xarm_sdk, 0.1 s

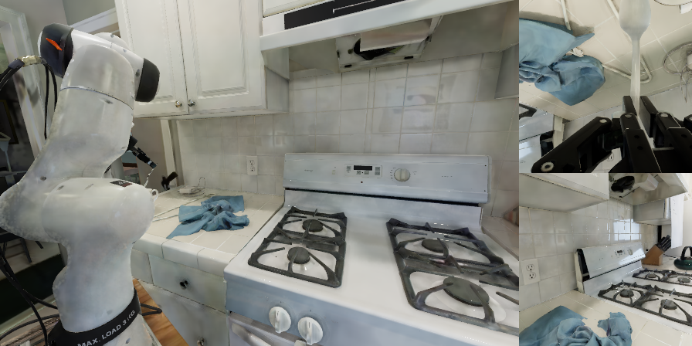R 338 556 233, 59 -20 -78, 32 95 0, 8. Camera -41 -458 396, 72 66 -22, 67 -74 -4
arm.set_servo_cartesian([337.9, 556.1, 232.9, -179.8, 38.6, 161.6])
arm.set_gripper_position(82)

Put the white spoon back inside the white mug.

arm.set_servo_cartesian([340.2, 583.2, 235.5, -179.5, 39.6, 154.7])
arm.set_gripper_position(0)
